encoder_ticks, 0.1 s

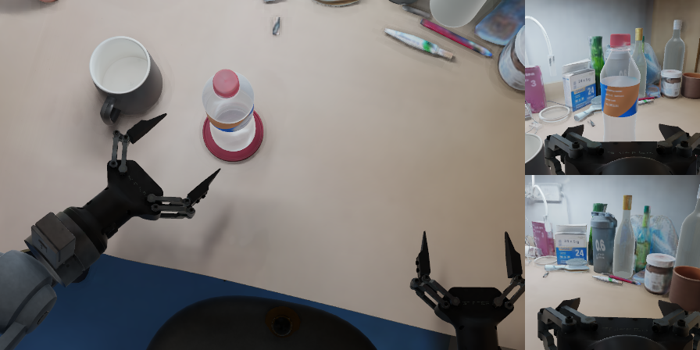R joints -124 79 34 134 7 6 -4, 301 -205 129, 95 15 -27, 16 -99 1, 103. L joints 111 -41 -37 -127 -34 -5 11, 357 165 140, 78 -57 -26, -59 -81 0, 102. Camera 163 39 1080, 17 3 -98, 17 -99 0
642,2952,2437,3571,2129,2116,2004,103,3308,1579,1624,604,1666,1993,2175,102

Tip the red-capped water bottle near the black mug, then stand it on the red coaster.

done
